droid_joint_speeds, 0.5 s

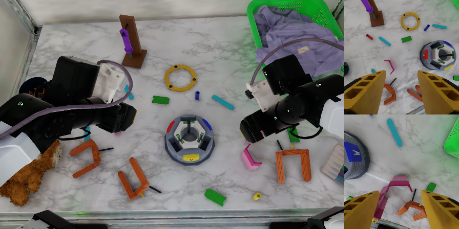R joints 22 81 56 -51 -1 -7, 266 -201 92, 23 11 -97, 46 -89 1, 78. L joints -25 69 58 -43 0 0, 285 163 168, 50 -26 -83, -44 -90 1, 59. Camera -4 8 696, 45 4 -89, -1 -100 -5

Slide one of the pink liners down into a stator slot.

[0.01, 0.06, -0.15, 0.20, 0.00, 0.05, 0.17, 0.00, 0.00, 0.00, -0.01, 0.00, 0.00, 0.36]
